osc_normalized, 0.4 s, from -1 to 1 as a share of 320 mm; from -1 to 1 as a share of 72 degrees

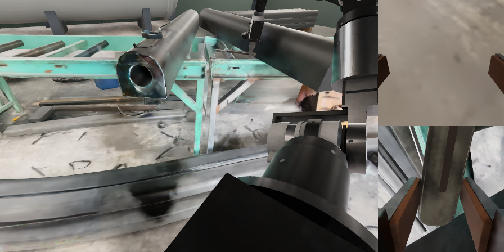R 447 -951 777, 9 -20 -98, 40 -89 22, 28. L 634 470 173, 74 2 -67, 1 -100 -1, 74. Base. Head -52 37. Camera 109 -46 1017, 50 -63 -60, -78 -63 1

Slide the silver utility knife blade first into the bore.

[0.009, 0.019, 0.007, 0.004, -0.010, 0.005, 1.00, 0.000, 0.000, 0.000, 0.000, 0.000, 0.000, -1.00, 0.000, 0.000, 0.000, 0.000, 0.000]
